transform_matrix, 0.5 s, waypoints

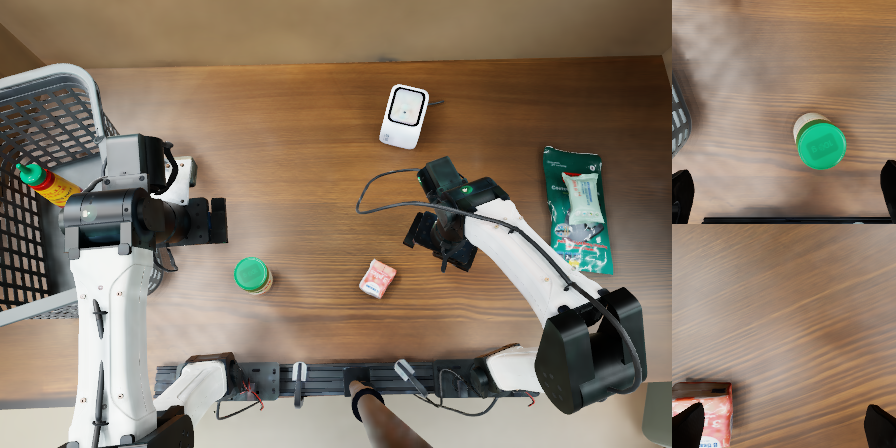R 240 -160 100, -3 1 -100, -43 -90 1, 85. L 246 267 262, 27 -1 -96, 6 -100 3, 94. Camera 37 37 912, 31 0 -95, -1 -100 0
right matrix: 0.903 -0.428 -0.033 0.240 -0.428 -0.904 0.005 -0.160 -0.032 0.010 -0.999 0.100; gripper: 0.085
left matrix: 0.960 0.057 0.275 0.246 0.061 -0.998 -0.009 0.267 0.274 0.025 -0.962 0.262; gripper: 0.094

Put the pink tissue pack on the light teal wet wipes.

right matrix: 0.833 -0.553 -0.009 0.200 -0.553 -0.833 -0.006 -0.059 -0.005 0.010 -1.000 0.084; gripper: 0.084
left matrix: 0.923 0.030 0.383 0.190 0.030 -1.000 0.007 0.216 0.383 0.005 -0.924 0.136; gripper: 0.095
